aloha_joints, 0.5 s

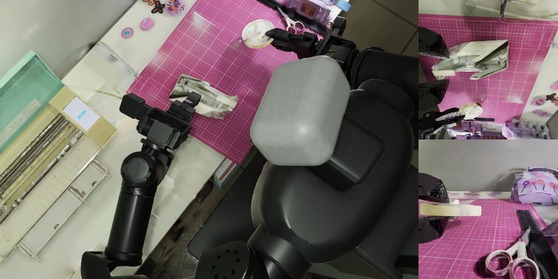R joints 31 -13 -34 -95 -106 38 4, 351 -429 62, 93 11 -35, -35 -3 -94, 18. L joints -43 42 -61 -118 144 15 60, 362 -55 192, 15 -61 -78, 11 -77 62, 33. Camera 94 226 1216, 16 -21 -96, -79 -61 0
[-0.752, 0.733, -1.061, -2.067, 2.509, 0.260, 1.040, 0.36, 0.544, -0.219, -0.596, -1.658, -1.854, 0.655, 0.067, 0.19]

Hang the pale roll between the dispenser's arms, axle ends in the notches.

[-0.461, 1.108, -0.849, -2.289, 2.551, 0.298, 0.661, 0.42, 0.585, -0.280, -0.531, -1.666, -1.901, 0.581, 0.091, 0.00]
